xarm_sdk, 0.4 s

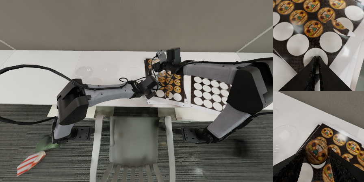R 497 -148 81, 65 40 -65, 54 -84 2, 62. L 288 -118 20, 30 -54 -79, -87 -49 0, 9. Camera 53 2 562, 40 0 -91, 1 -100 0
right.set_servo_cartesian([497.2, -148.4, 81.0, 178.5, -49.7, 33.8])
right.set_gripper_position(560)
left.set_servo_cartesian([288.3, -118.3, 20.2, 179.9, -37.8, -60.7])
left.set_gripper_position(80)

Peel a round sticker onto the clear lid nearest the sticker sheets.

right.set_servo_cartesian([482.5, -43.8, 123.1, 179.5, -44.0, 39.8])
right.set_gripper_position(533)
left.set_servo_cartesian([269.5, -84.0, 132.4, 179.7, -45.9, -60.6])
left.set_gripper_position(342)
